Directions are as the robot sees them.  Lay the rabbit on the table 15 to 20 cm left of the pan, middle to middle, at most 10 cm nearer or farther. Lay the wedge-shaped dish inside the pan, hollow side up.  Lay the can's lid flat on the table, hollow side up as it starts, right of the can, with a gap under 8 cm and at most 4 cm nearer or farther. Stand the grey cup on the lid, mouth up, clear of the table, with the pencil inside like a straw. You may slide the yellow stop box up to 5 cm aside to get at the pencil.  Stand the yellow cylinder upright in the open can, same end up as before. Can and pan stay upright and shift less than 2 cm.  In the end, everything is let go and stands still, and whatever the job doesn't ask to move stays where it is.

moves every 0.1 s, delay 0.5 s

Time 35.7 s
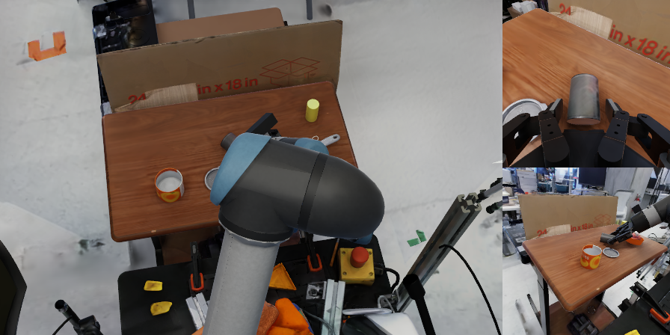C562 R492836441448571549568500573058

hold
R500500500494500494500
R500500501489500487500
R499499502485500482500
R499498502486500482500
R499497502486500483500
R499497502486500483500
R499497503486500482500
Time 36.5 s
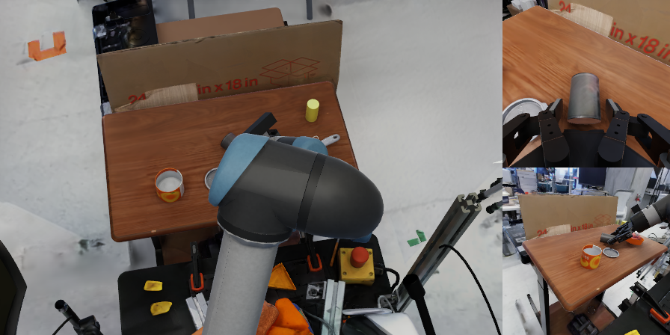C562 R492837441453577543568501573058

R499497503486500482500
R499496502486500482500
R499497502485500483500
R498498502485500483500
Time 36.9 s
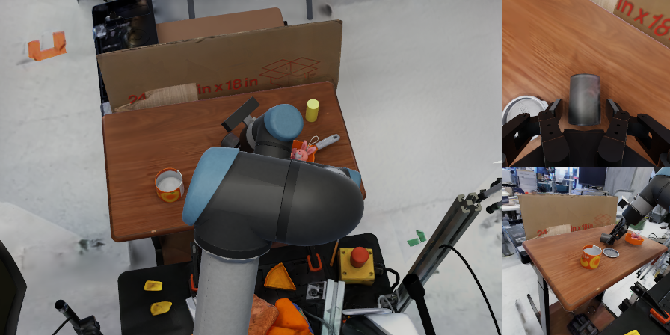C562 R492837441471592526569501573058

R498500502485500483500
R498500502486499483500
R499500502487499484500
R499500501491500489500
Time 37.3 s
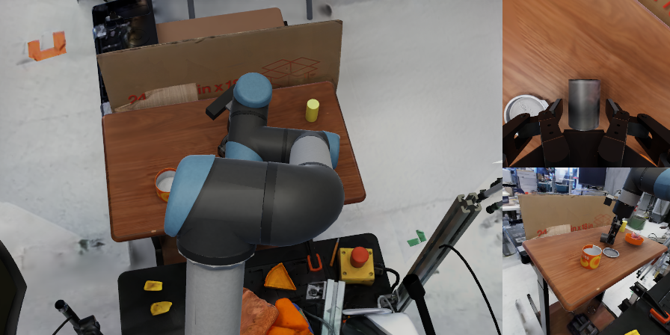C562 R492836441493599507569500573058

R499500501492500490500
R499501501491500489500
R499500502490500488500
R499501502490500488500
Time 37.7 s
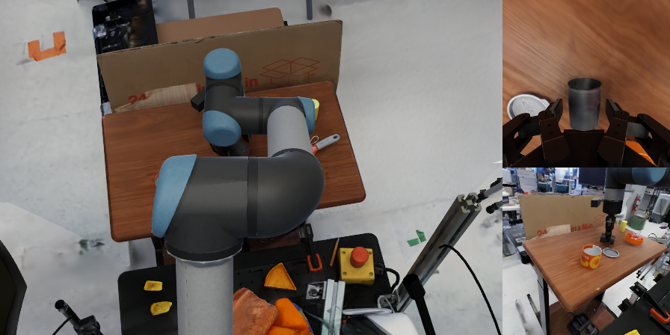C562 R491836442513598488568500573058

R499501501490500488500
R498501501490499488500
R499501501490500488500
R499501502490500488500
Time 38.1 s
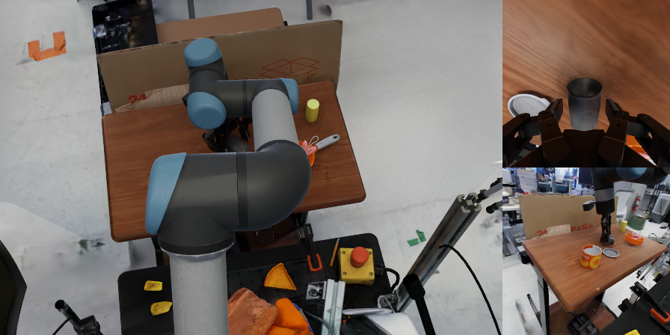C562 R491836442526594476569500573058

R499501502491500489500
R498501501491499489500
R499501501490500489500
R499501501493500492500
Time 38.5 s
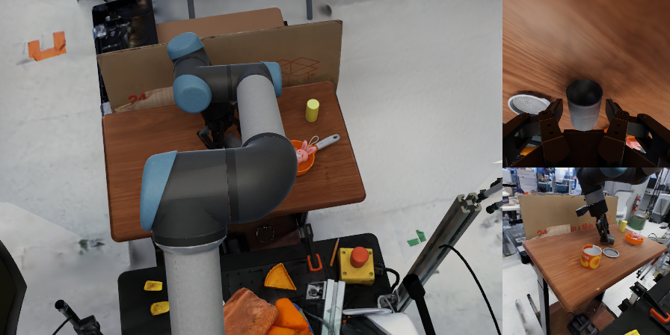C562 R491836442538585464568500573058

R499501501497500497500
hold
hold
hold
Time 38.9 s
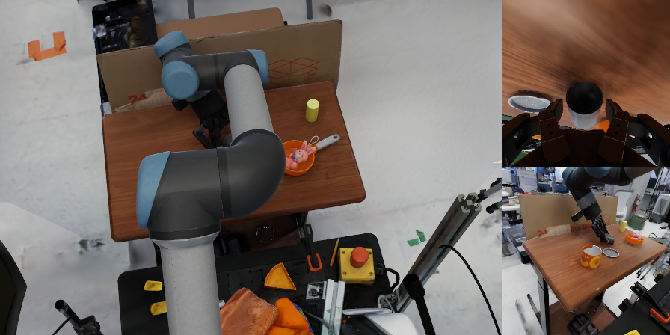C562 R490837442550573453569500573058

R500499501500500500466
R500499501500500500466
R500499500500500500468
R500500500500500500484
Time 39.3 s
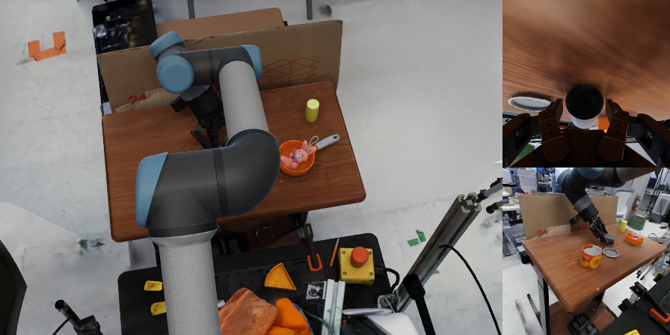C562 R490837443551571451569500573058

R500500500500500500484
R500500500500500500484
hold
hold
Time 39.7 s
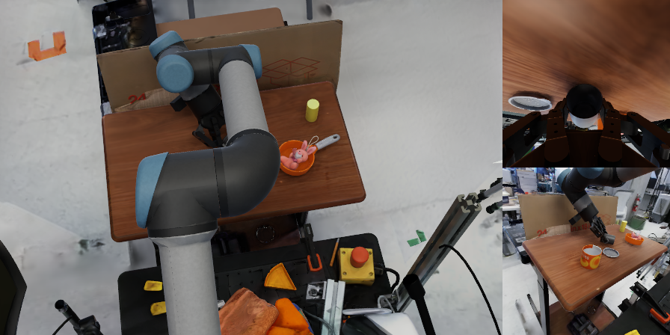C562 R490837443551571451569500573040

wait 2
R500494500
R500488500
R500485500501500501490
R500484500
R499488499507500508490
R498490497512500513490
R497492496516500518490
R498492496516500517490
R499493497516500518490
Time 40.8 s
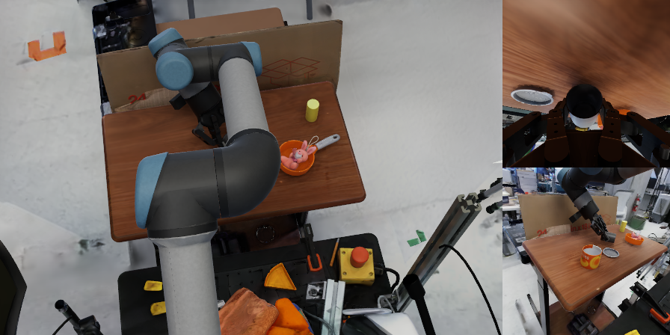C562 R490833442551571452569500573040

R499493497516500517490
R498493497515500518490
R498493496515500517490
R498493496515500518490
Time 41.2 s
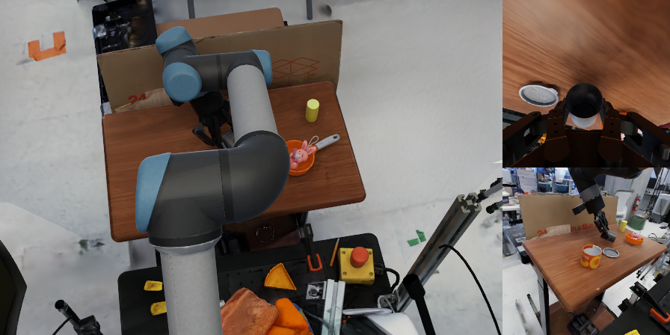C562 R489831441537586465568500573040

R499493496515500517490
R499493497515500517490
R499493497515500517490
R498492497516501518490
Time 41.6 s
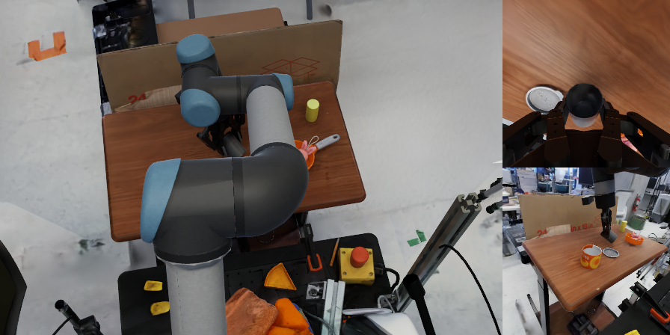C562 R487830439517597484568500573040

R498492496516501518490
R498492496516500517490
R499493496515500517490
R499492497515500517490
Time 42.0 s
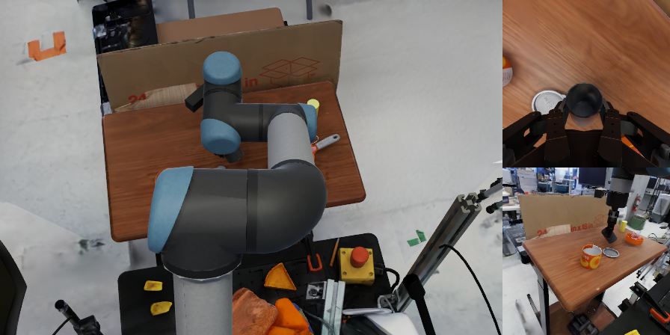C562 R486828437496600504568500573040

R499492496515500517490
R499492497515500517490
R499492496515500517490
R499494497513500515490
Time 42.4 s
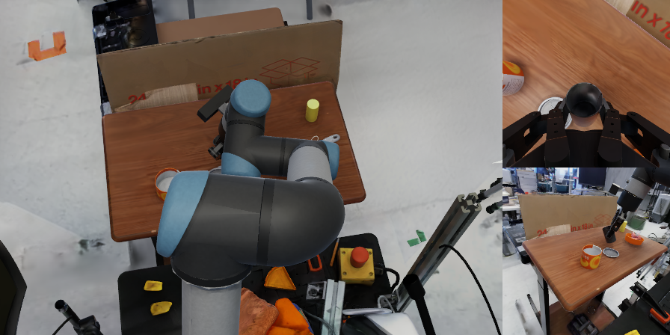C562 R485826436475594524568500573040

R500496497511500512490
R501499499506501506490
R502500499502501503490
hold
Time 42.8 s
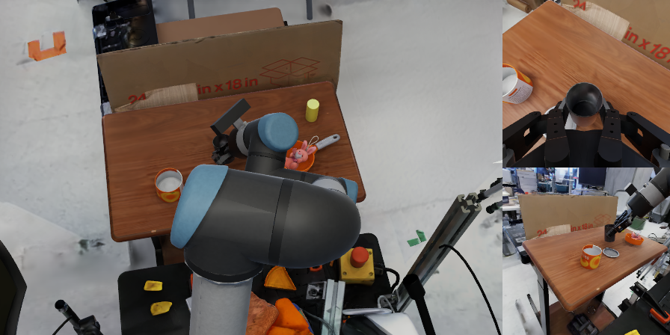C562 R484824434456580541568500573040

hold
hold
hold
R497507489
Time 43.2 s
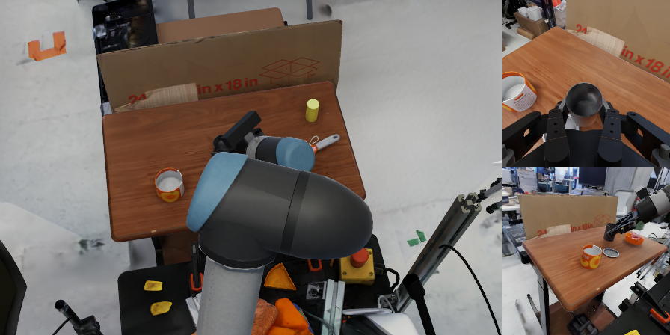C562 R483823433449571549568499573040

R490519468
R487523460
R492514474
R497504492
hold
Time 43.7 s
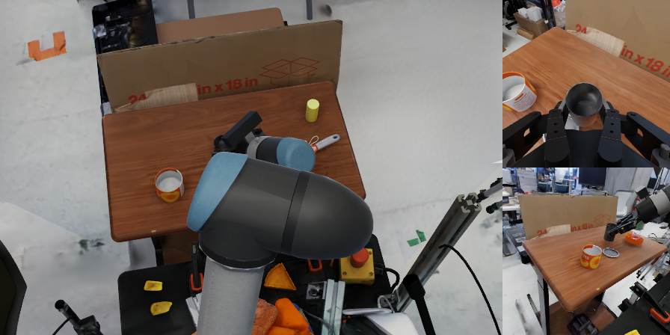C562 R483823433448570549568500573040

hold
hold
R500501500
R500502500
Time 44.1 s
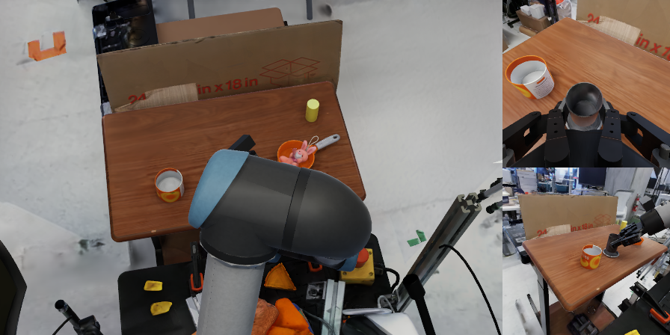C562 R480829423448570549569500573040

R500503500
R500503500
R500503501
R500503501
R500503501
R500503500
R500503500
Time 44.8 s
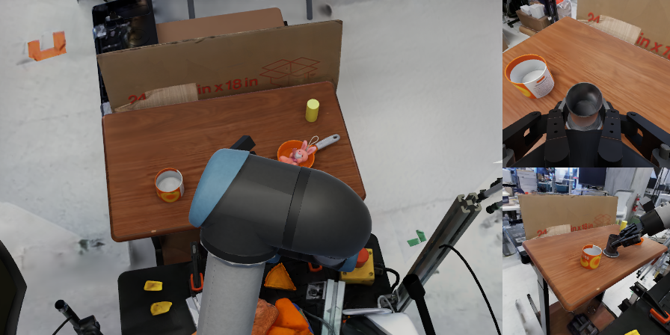C562 R480830423448570549569500573040

R500503500
R500503500
R500503501
R500503501
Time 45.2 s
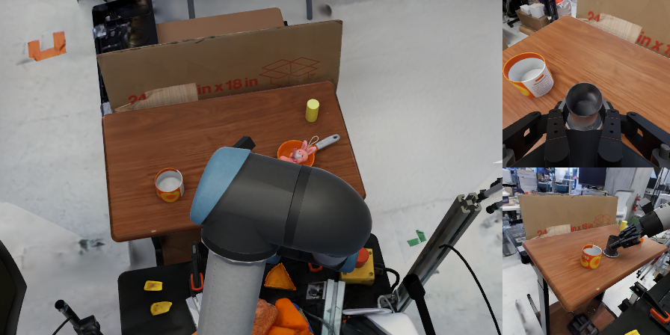C562 R480831423448570549569500573040

R500502501
hold
hold
hold
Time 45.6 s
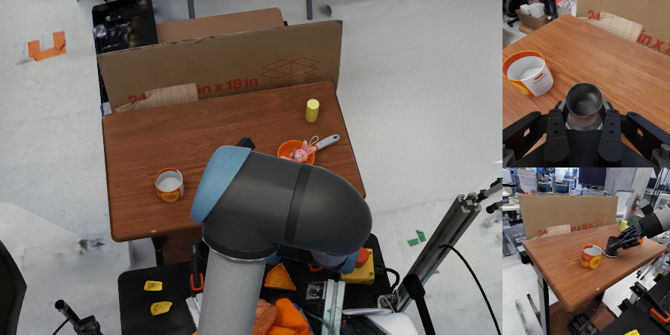C562 R480832423448570549569500573040

hold
R500500500500500500522
R500500500500500500522
R500500500500500500522
R500500500500500500512
hold
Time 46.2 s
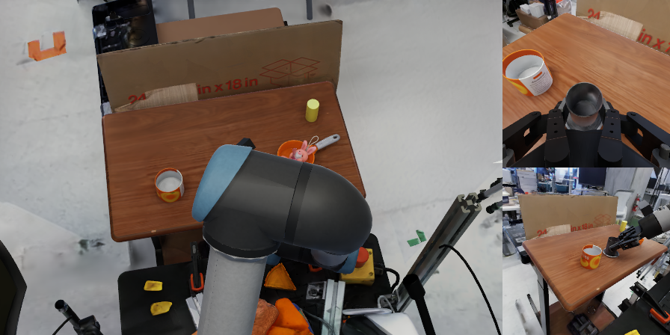C562 R480832423448570549569500573040

hold
hold
hold
hold
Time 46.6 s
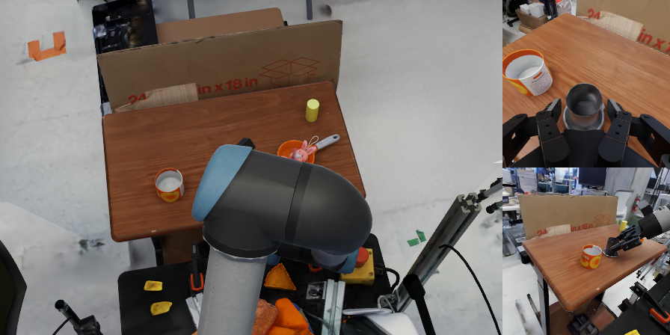C562 R480832423448570549569500573062

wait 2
R501495499
R502490498
R504484497499501500500
R505482496
R505482497495508498500
R505483497492515497500
R504483498489520496500
R503484497489520496500
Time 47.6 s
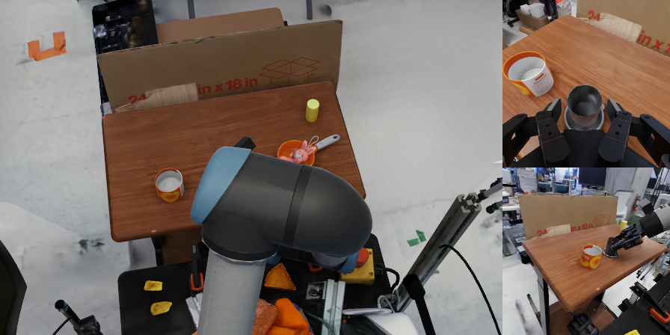C562 R480830422448571548569500573062

R502485498489520496500
R503485498489520496500
R503484498489520497500
R503484498489519497500
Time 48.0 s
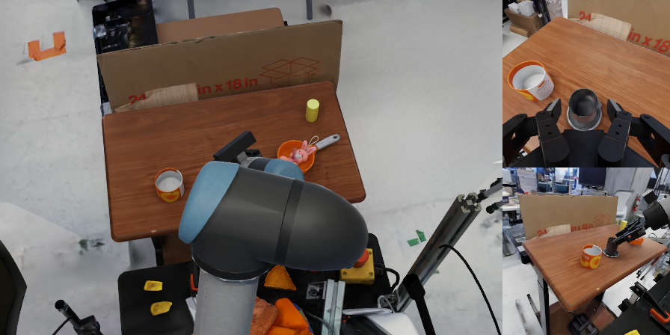C562 R482824421458576549579504561062

R502489499493512498494
R501494500497505499494
R500498500500501500495
R500498500
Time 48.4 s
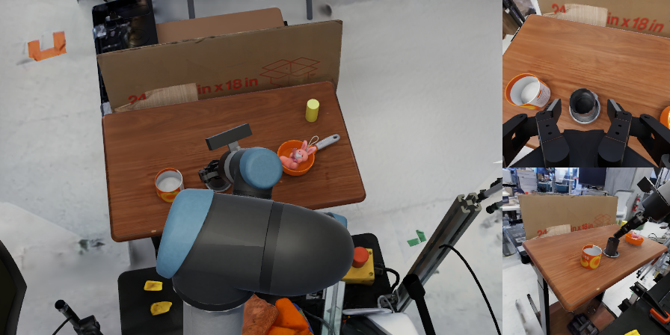C562 R483819420474585546592508538062

R500498501
R500498500
hold
hold
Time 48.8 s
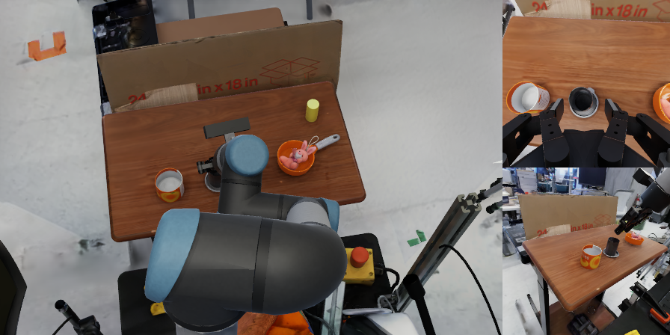C562 R483816420480588543596508528056

hold
hold
R503501502498502500500
R511505508495507500500
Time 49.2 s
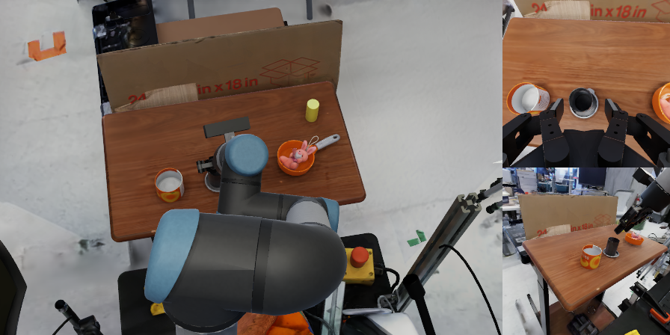C562 R483816420480588543596508527056

R523510517490514500500
R536514524485522499500
R545515527481528498500
R552515527479532496500
R556513524479534494500
R558510521480534493500
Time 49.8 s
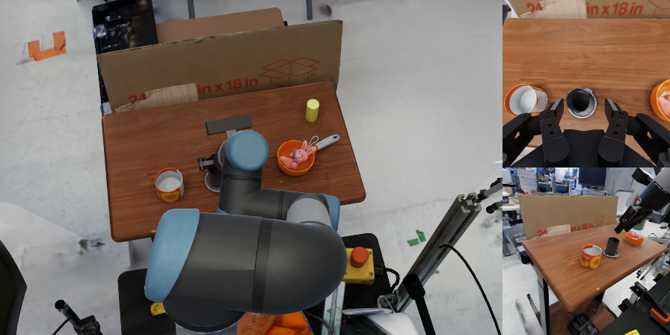C562 R486817422483590540598510520056

R556506516482532492500
R552502512484529491500
R544499507486525491500
R535499504489519493500
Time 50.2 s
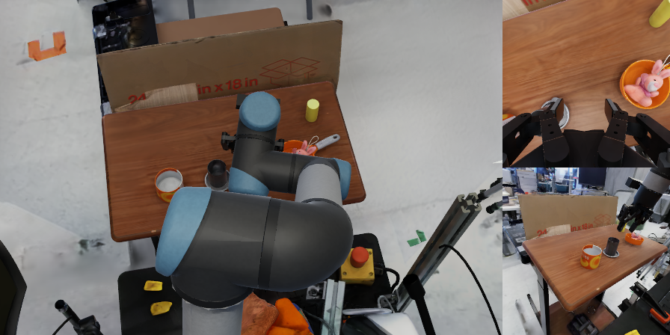C562 R504822431497598519598507479056

R522500502493512495500
R511501501497505498500
R504501501
R501502500
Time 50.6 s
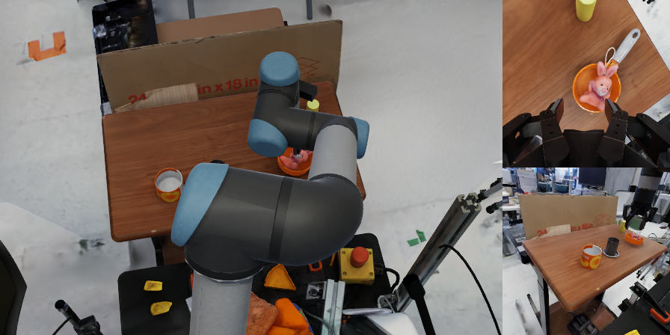C562 R523822435510599496583489445056

R501502500
R501502500
R501502500
hold
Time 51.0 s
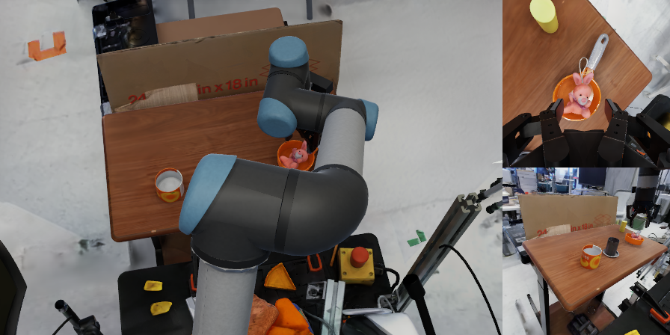C562 R528822436513599489576483438056

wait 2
R501504500500500500486
R501508501500500500486
R501510501500500500487
R500510500
R500509499
R500508499
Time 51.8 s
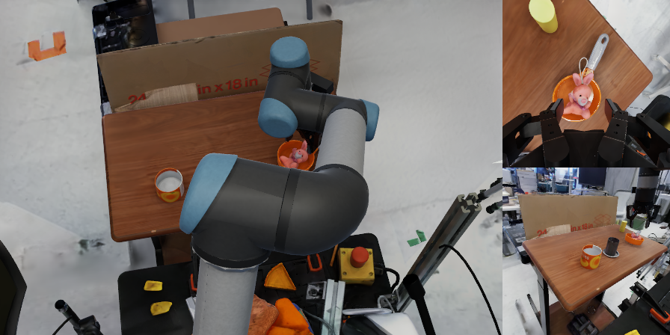C562 R529822436513599489576483438055

R500507500
R501507500
R501506499
R500506499
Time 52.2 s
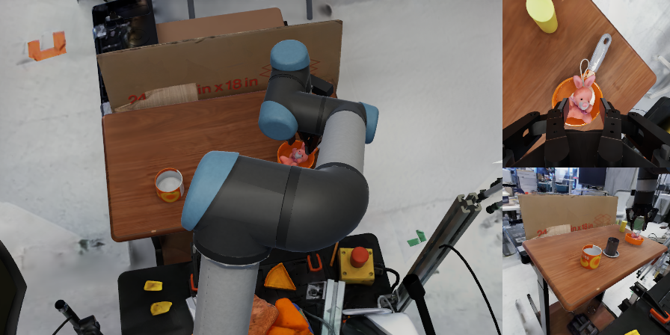C562 R529826436513599489576483438042

R500505499
R500505500
R500504499
R500504499
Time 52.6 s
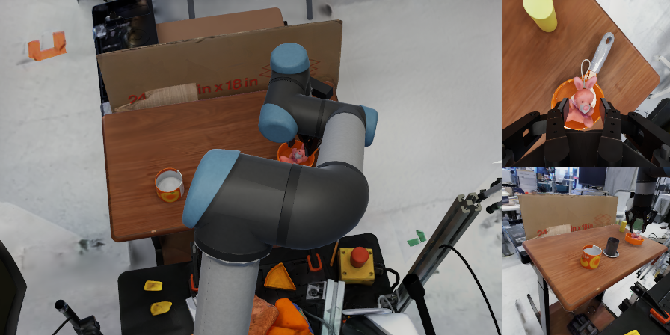C562 R529828436513599489576483438042

R500504500
R500504500
R500504500
R500503500
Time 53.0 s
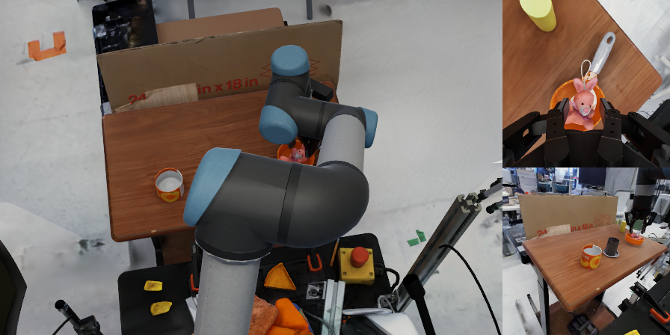C562 R529829436513599489576483438042

R500503500
R500503499
R500503499
R500504499
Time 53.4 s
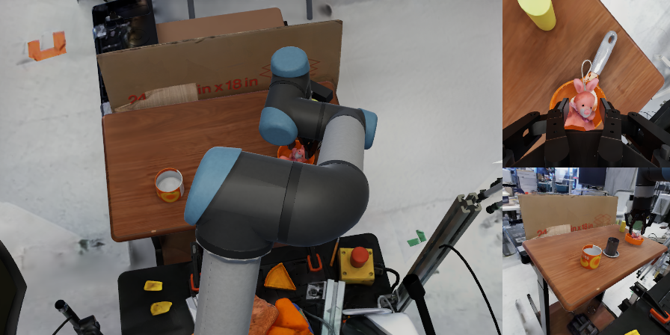C562 R529830436513599489576483438042

R500504500
R500503500
hold
hold
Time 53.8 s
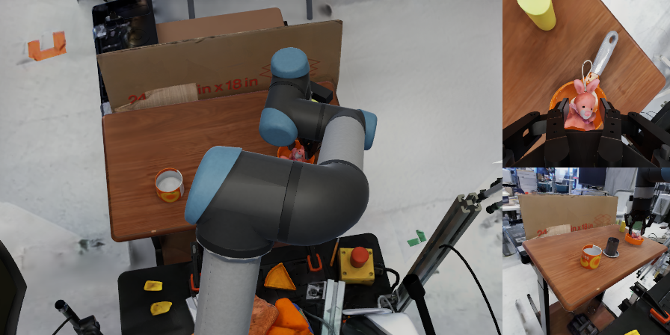C562 R529831436513599489576483438042

hold
hold
R500500500500500500460
R500500500500500500460
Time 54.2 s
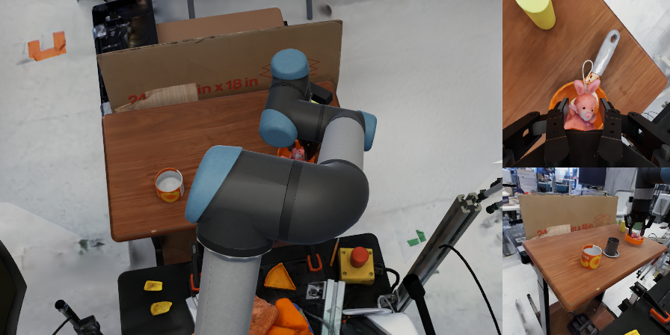C562 R529832436513599489576483438042

R500500500500500500460
R500500500500500500476
R500500500500500500479
R500500500500500500479
R500500500500500500479
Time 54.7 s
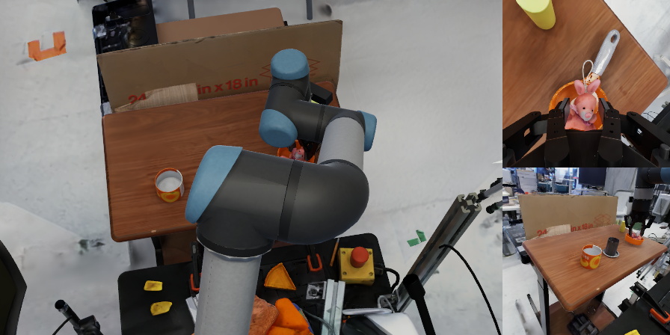C562 R529832436513599489576483438024

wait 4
R500495500
R500489500
R500480500
R500474500
R499475501500499499490
R499479501500497499490
R494484503501489500490
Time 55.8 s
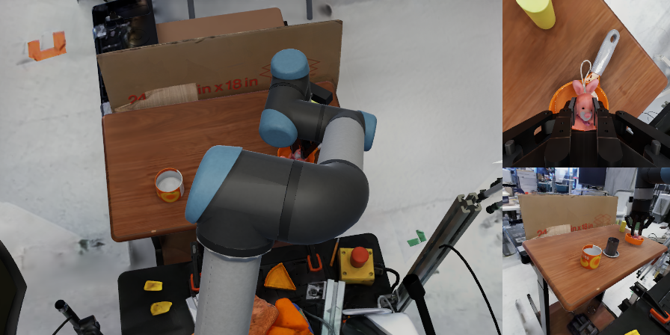C562 R529831436513598489576483438020

R490485503501482500490
R486487504501477500490
R486487503500477500490
R485488503500477500490
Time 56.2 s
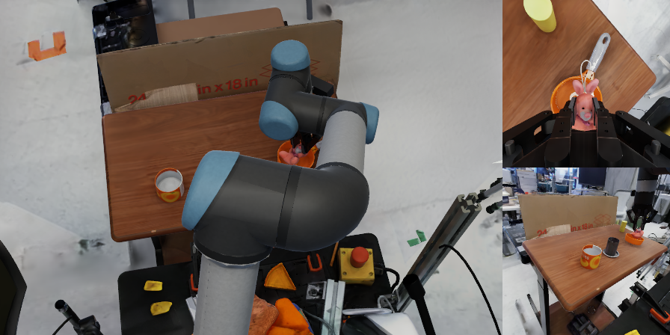C562 R529824436514598488577482439020

R485488502500477500490
R487490502501480500490
R490491501501484500490
R494494501501492500490
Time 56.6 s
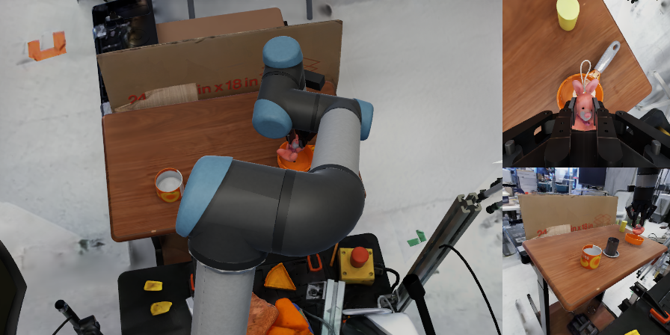C562 R526820437516598492590482460020

R496496500500497500490
R498497500
R498497500
R498497501
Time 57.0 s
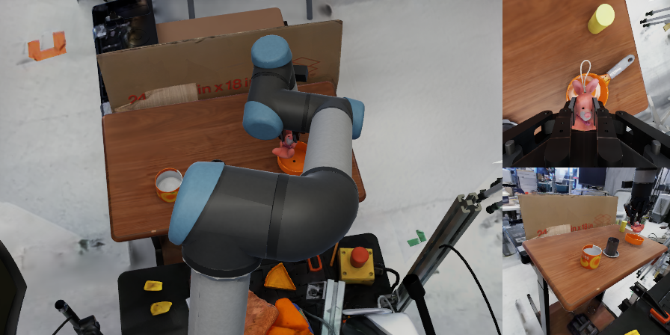C562 R522817438517598497597482483020

R498497501
R499498500
hold
hold
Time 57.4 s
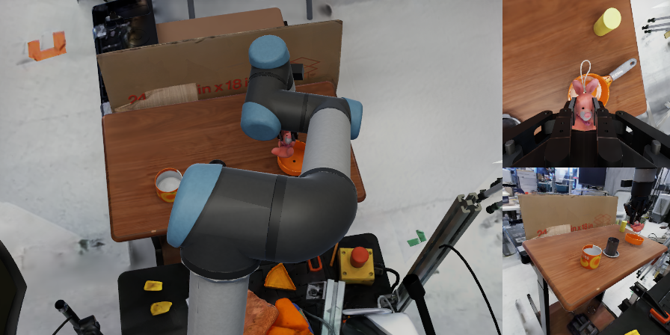C562 R521817438517598497597482486020

hold
hold
R489504504500495500490
R463515511500484500490
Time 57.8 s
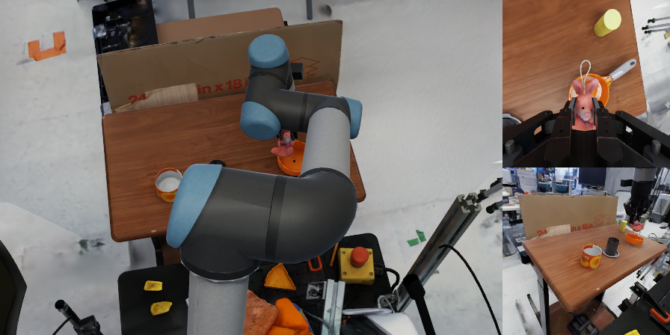C562 R521816438517598497597482486020

R432529517500470500490
R411539518500462500490
R412539513500462500490
R436529507500473500490
R469515502500487500490
R492505500500497500490
R500502500
